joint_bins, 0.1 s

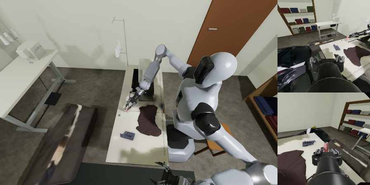R joints -144 -40 77 108 79 9 5, 534 -33 167, 58 68 -45, 79 -60 11, 29. L joints 134 -53 -110 -123 -51 34 49, 294 448 286, 74 -30 -60, -37 -93 1, 90. Camera 378 507 1152, 4 -60 -80, -100 -7 0

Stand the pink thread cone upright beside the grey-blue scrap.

120 123 132 127 127 140 139 33 128 128 128 128 128 128 128 255
